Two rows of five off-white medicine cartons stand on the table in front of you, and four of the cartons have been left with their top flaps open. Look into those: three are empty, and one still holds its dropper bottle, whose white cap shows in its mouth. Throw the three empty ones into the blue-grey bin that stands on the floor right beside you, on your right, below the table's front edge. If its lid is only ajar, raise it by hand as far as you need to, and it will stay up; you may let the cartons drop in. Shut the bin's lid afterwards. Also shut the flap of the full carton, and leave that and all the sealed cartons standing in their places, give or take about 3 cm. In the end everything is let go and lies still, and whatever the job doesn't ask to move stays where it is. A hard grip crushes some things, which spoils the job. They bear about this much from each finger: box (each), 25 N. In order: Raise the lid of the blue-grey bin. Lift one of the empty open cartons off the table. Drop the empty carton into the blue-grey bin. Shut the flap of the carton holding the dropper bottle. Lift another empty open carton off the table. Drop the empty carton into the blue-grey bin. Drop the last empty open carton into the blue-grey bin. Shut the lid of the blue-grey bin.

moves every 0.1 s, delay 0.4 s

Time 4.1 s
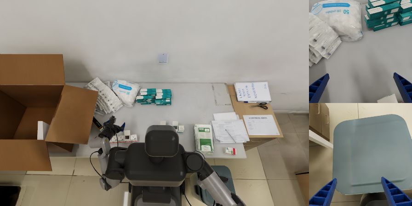C561 R616853270549587505495508401068e593736229 L423801374524558578596500471102e423791265

R481532500499499498493
R482532500498499497489
R482532499498500497493
R481532500499500497489
R481532500499499497493
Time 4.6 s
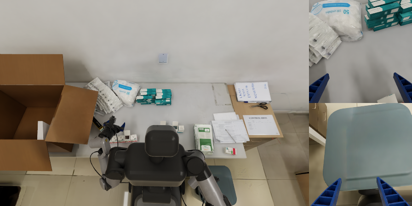C561 R606870270554584503497506400052e582756230 L423801374524558578596500471102e423791265

R480533500498499498489
R481533500498499498493
R481532501499499497489
R481532501499499497493
R486533501499499498490e490527531
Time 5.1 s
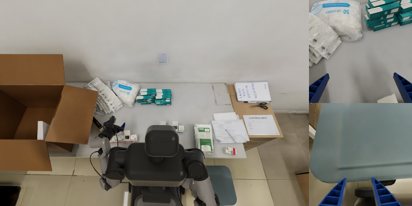C561 R598886269559581501498503400036e571770236 L423801374524558578596500471102e423791265

R492534501499499497493e493527536
R510529504499498496500
R519525505499499497500
R528521504
R529519504500500497500
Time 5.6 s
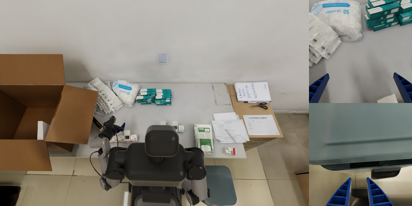C561 R592902268563577500499501400021e564783248 L423801374524558578596500471102e423791265

R525505503
R518493503
R513481501e525487481
R509474500e527483476
R506472501
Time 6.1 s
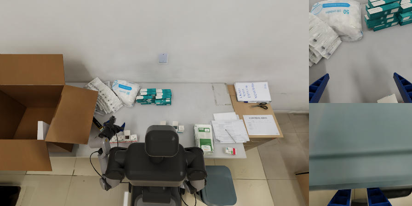C561 R603911269566575500500500400020e565789260 L423801374524558578596500471102e423791265

R509471501
R512467500
R515464500
R520460501
R524456501
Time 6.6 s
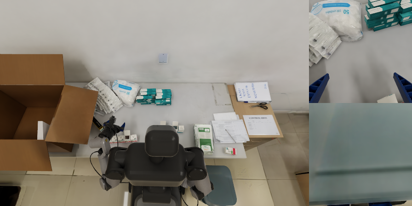C561 R607900270566575500500500400020e574782251 L423801374524558578596500471102e423791265

R528455502
R530457502500500500500
R533459502500500502500
R535459503500499502500
R537461504500499504500
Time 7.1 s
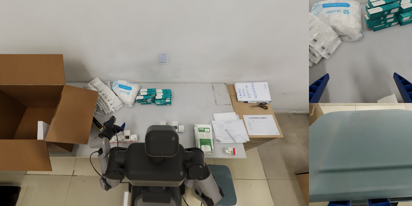C561 R614882270566575500500500400020e584769242 L423801374524558578596500471102e423791265

R537463504500500507500
R541463505500499508500
R541464505500499509500
R518459504500499508500
R494454502500498508500e510438517
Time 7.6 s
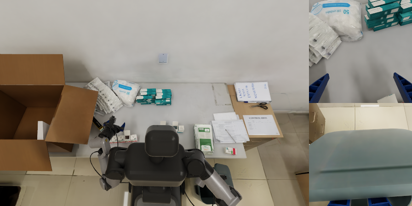C561 R629862270558582499499499400020e601745240 L423801374524558578596500471102e423791265

R478462499500499508500
R479469498499500506500
R487483500499500504500
R496494501
hold
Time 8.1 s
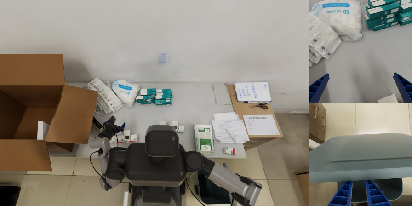C561 R634843270544590500500500400020e612718248 L423801374524558578596500471102e423791265

hold
hold
hold
hold
hold
